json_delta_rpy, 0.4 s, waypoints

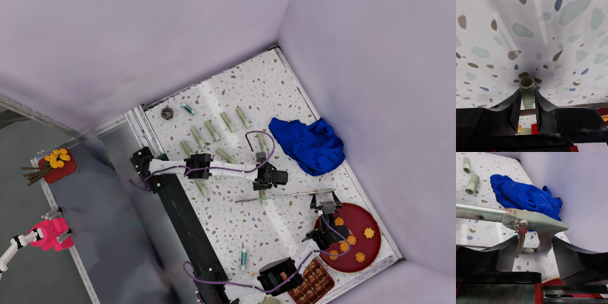R 586 -196 100, 49 87 -11, 85 -44 29, 70. L 383 -36 19, 3 -1 -100, 91 -41 3, 25. Camera 219 -13 1434, 9 13 -99, 84 -54 0

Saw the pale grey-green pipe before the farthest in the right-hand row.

{"right": {"position": {"x": -44.0, "y": 20.4, "z": -0.5}, "rotation": {"roll": -1.4, "pitch": -1.4, "yaw": 0.4}, "grip": 0.34}, "left": {"position": {"x": -1.7, "y": 0.8, "z": -4.0}, "rotation": {"roll": 0.3, "pitch": 0.6, "yaw": -0.3}, "grip": 0.00}}
